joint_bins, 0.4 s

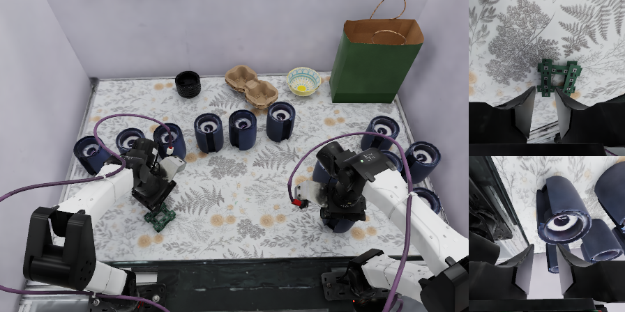R joints 24 64 57 -80 3 -59, 152 -281 143, 8 -4 -100, 99 -13 8, 34. L joints -15 84 52 -44 5 27, 250 241 53, 20 -14 -97, -67 -75 -3, 31. Camera -178 11 952, 54 -1 -84, -6 -100 -3

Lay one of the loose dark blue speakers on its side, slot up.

128 130 115 140 129 126 94 128 128 127 128 128 128 86
